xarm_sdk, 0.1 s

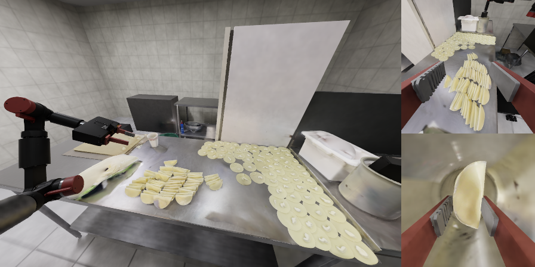R 442 -839 103, 14 -7 -99, -43 -90 0, 37. L 531 331 308, 11 -89 -43, -99 -13 1, 60. Base. Camera 100 2 583, 87 0 -50, 0 -100 0
right.set_servo_cartesian([442.2, -839.0, 103.0, -180.0, -9.0, -25.6])
right.set_gripper_position(448)
left.set_servo_cartesian([531.1, 330.6, 307.5, 178.9, -64.3, -81.8])
left.set_gripper_position(733)
base.move(0.0, 0.0, 0.0)

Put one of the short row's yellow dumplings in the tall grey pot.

right.set_servo_cartesian([444.2, -839.4, 66.3, -180.0, -9.0, -25.6])
right.set_gripper_position(438)
left.set_servo_cartesian([531.1, 330.5, 307.6, 179.1, -64.3, -82.0])
left.set_gripper_position(730)
